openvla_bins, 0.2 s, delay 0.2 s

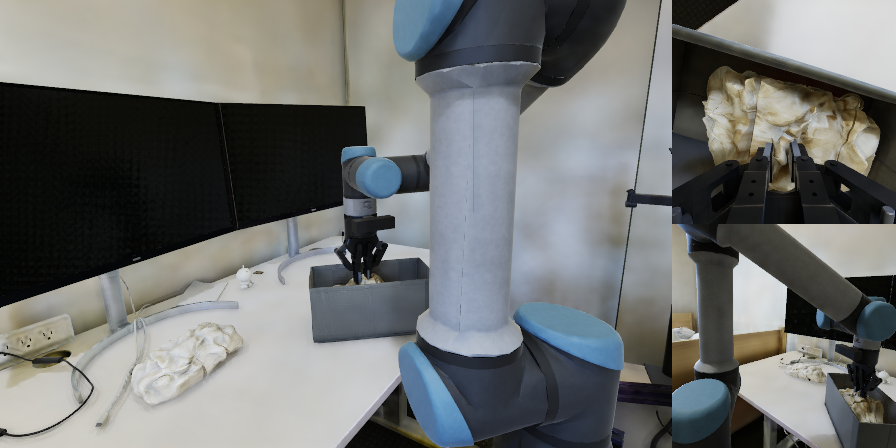R 62 126 865, 5 97 23, -93 12 -34, 14. Camera 441, -5 -97 -23

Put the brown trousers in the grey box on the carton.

128 127 127 128 128 128 239
